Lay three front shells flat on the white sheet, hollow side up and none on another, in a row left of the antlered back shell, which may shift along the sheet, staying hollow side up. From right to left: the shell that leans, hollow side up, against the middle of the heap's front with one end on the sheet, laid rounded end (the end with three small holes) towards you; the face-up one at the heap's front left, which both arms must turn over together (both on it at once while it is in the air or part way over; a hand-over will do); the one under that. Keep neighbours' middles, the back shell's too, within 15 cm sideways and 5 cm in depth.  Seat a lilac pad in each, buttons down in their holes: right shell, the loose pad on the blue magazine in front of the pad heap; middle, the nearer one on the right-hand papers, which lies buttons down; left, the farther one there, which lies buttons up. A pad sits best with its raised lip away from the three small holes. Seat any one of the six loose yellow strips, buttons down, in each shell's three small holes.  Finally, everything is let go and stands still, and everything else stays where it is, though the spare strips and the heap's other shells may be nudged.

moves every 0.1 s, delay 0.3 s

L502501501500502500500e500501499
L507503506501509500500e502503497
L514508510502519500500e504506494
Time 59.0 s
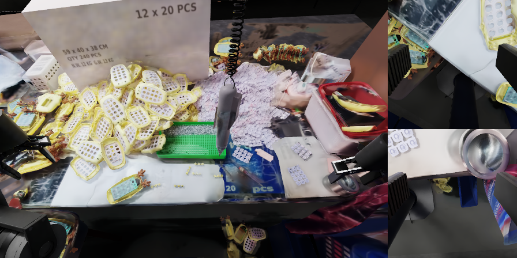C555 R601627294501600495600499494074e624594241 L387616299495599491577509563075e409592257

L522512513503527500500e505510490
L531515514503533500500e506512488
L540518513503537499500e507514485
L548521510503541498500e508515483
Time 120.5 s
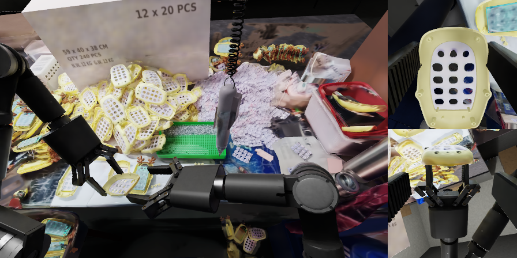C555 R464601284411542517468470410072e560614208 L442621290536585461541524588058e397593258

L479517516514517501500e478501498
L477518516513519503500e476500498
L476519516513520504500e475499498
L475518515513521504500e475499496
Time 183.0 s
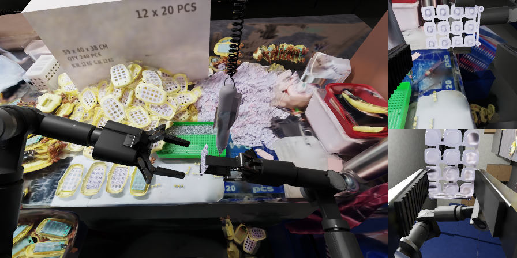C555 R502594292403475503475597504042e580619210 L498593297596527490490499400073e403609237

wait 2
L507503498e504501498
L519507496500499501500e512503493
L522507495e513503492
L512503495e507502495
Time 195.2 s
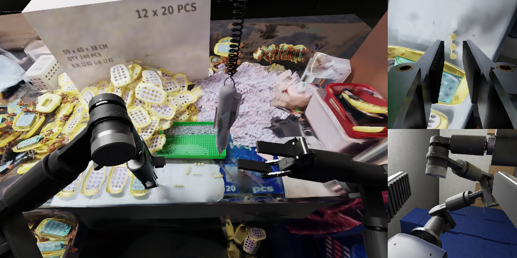C555 R521578290403475503475597505072e590619210 L465640298500600499529499404018e405592259

L501506500e500503498
L502518499e498507494
L502520498e498507494
L500511498e499504497
L499503499
hold
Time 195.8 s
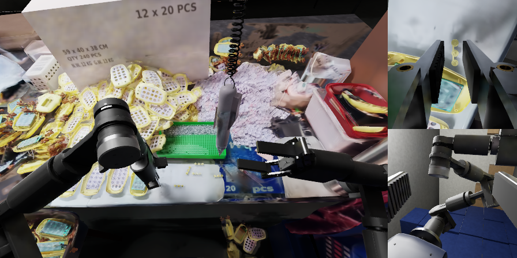C555 R521578290403475503475597505072e590619210 L466645298501600500530499404018e405593258

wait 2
L500501500
L500502500
L499502500
L499503500
L499503499
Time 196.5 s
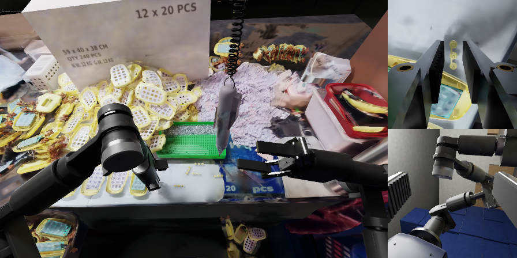C555 R521578290403475503475597505072e590619210 L466645298501600500530499404018e405594257

L499503499
L500502500
L500502500
L499502500
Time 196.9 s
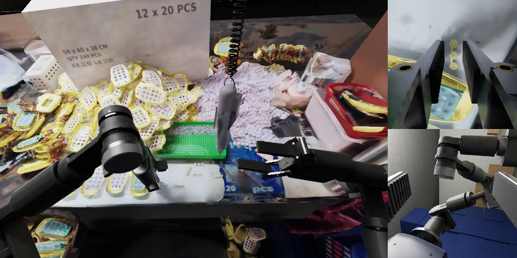C555 R521578290403475503475597505072e590619210 L465647298500600499530499405018e404594257

L499503499
L500503499
L500501500
hold
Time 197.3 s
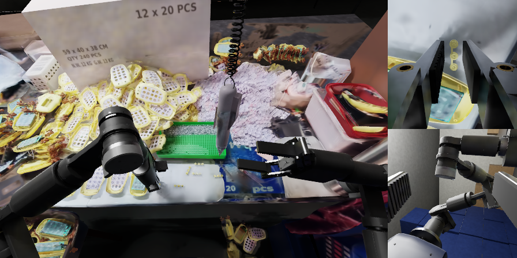C555 R521578290403475503475597505072e590619210 L465647298500600499530499405018e404595257

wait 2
L500500500500499500495
L500500500500499500495
L500500500500500500494
L500500500500500500495
L500500500500500500495
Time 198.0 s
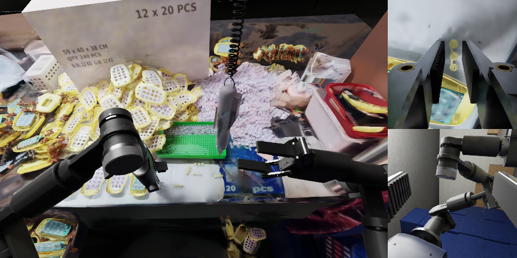C555 R521578290403475503475597505072e590619210 L465648298500600500530499405013e404595257

L500500500500500500495
L500500500500500500495
L500500500500500500495
L500500500500500500495
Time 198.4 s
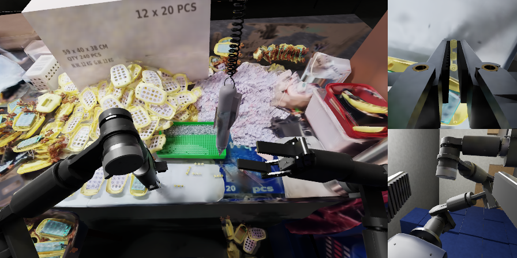C555 R521578290403475503475597505072e590619210 L465648298500600500530499405006e404595257

L500485500500500500507
L500470500
L485464501
L469462500
L479479501
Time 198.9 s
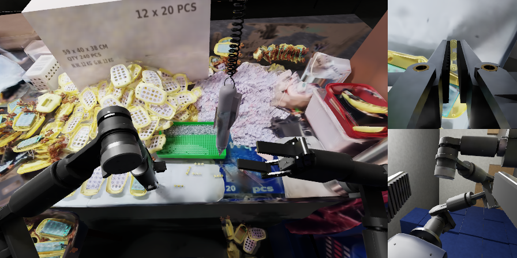C555 R521578290403475503475597505072e590619210 L464643297500600499530499405006e403594258

L495495502e493496504
Le496497503
hold
hold
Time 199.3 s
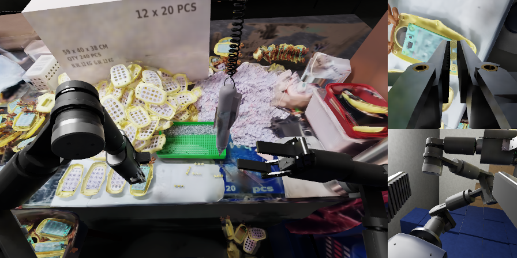C555 R521578290403475503475597505072e590619210 L457633297501600499530499405006e401591260

hold
L493502500500503500500e493501499
L475508500500510500500e474504497
L455514499500516500500e453505493
L443516497500518500500e443504489
